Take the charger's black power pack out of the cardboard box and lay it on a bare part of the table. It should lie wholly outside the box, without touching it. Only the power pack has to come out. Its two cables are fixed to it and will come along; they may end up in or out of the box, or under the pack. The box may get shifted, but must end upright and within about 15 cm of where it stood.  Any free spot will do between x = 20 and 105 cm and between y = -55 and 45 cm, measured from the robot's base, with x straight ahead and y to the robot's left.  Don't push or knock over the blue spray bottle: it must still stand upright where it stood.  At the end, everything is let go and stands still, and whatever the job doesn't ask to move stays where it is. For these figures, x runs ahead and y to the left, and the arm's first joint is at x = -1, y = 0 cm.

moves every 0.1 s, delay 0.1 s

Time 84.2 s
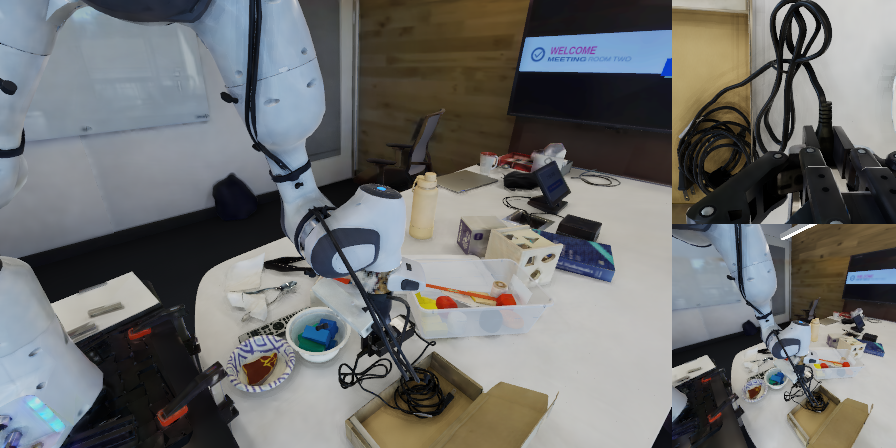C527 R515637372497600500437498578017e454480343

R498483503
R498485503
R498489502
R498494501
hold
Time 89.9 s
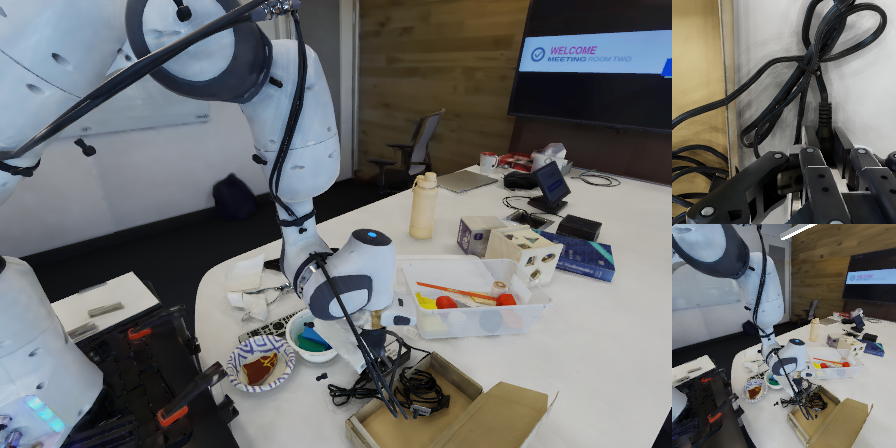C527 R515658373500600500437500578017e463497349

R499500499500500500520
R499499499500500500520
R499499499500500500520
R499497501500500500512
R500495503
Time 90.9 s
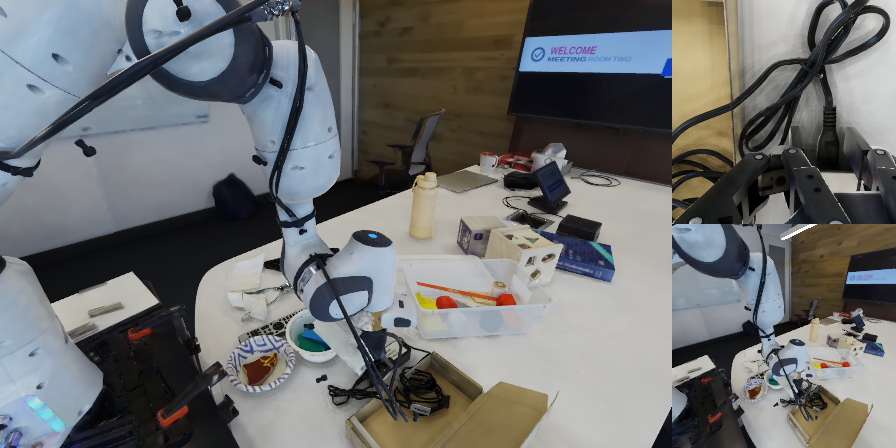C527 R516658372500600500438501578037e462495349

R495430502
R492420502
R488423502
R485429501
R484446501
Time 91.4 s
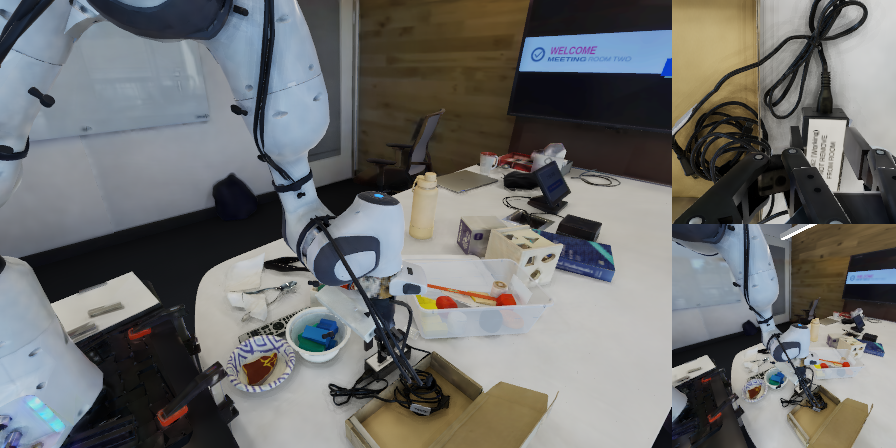C527 R519639373502600499438502578037e455483346

R484460501
R485474501502499503500
R486483502502499503500
R488488503
R489490503
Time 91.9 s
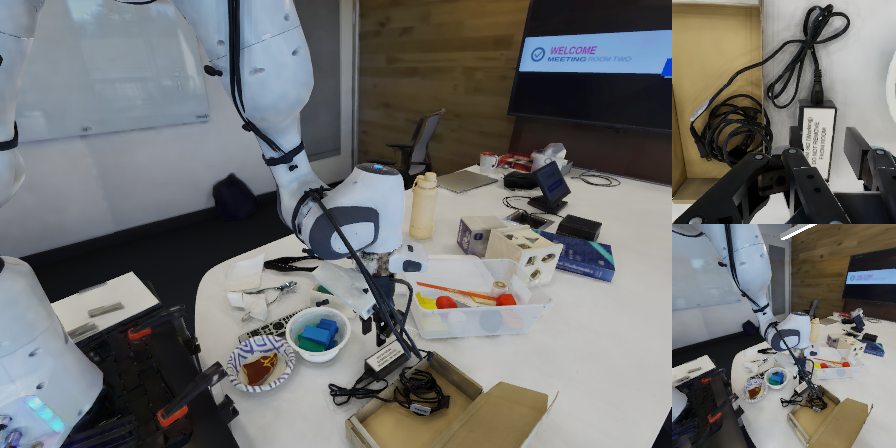C527 R518629372501600499438502579037e449475344

R490490504
R490490504
R492490504
R495492502
R497495501
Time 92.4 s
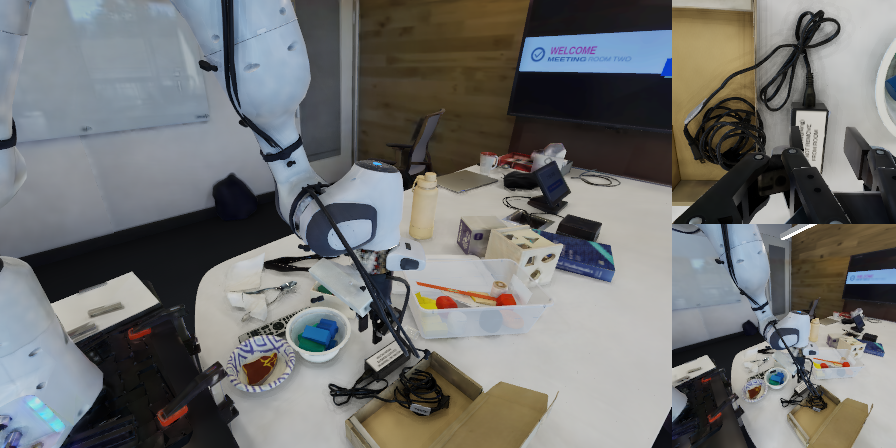C527 R516627373500600500438500578037e448474343

R499498500
hold
R501502500
R501502500
R501502500
R501502500
R501502500
R501502500
R501502501
R501502501
R501502501
R501502501
R501502501
R502501501
R502501501
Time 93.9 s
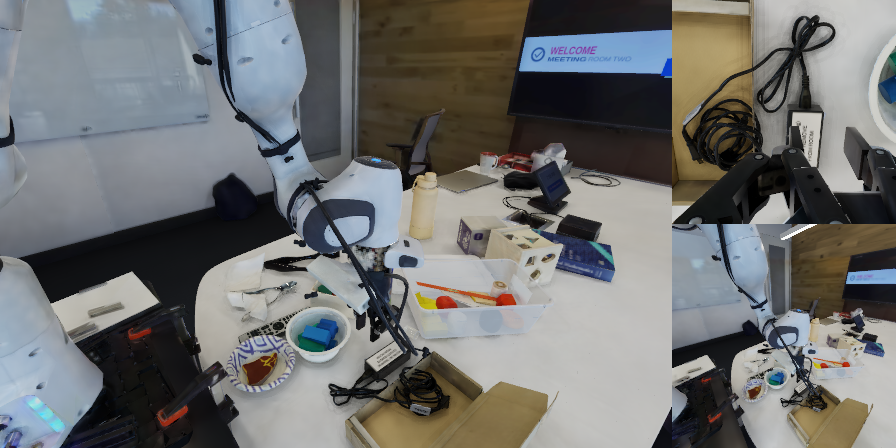C527 R515626373499600500437499578037e447472342

R502500501
R503500501
R503500501
R503500501
R502501501
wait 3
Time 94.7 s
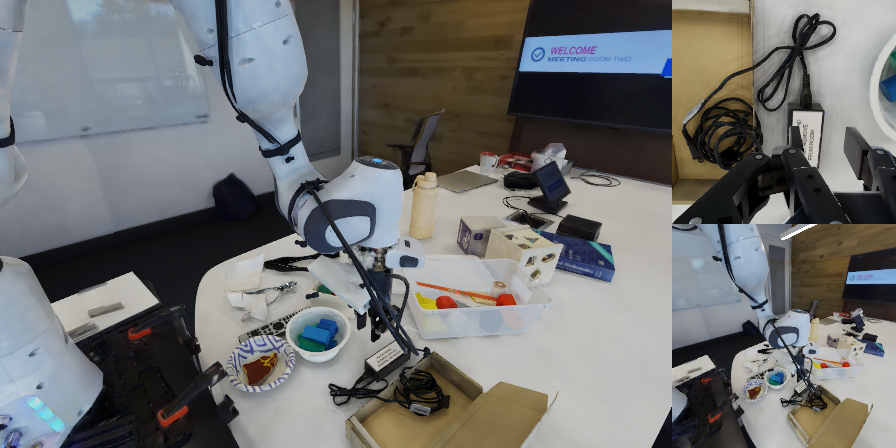C527 R515626373499600500437499578037e447473342

hold
hold
hold
hold
hold
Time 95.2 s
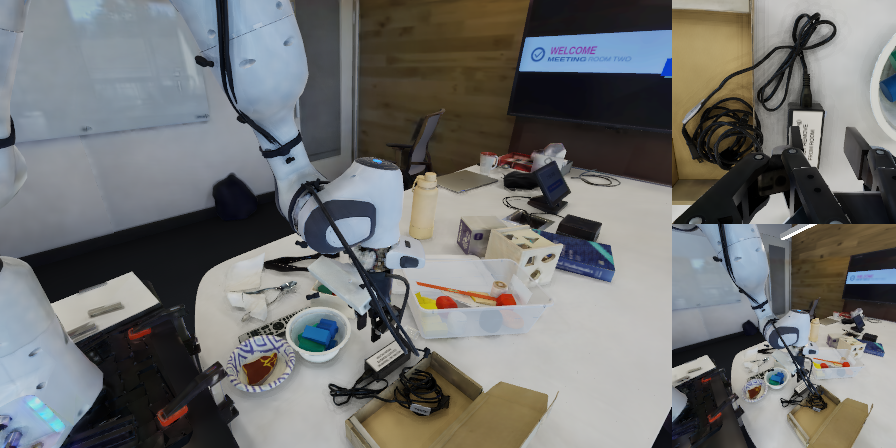C527 R515626373499600500437499578037e447473342

done
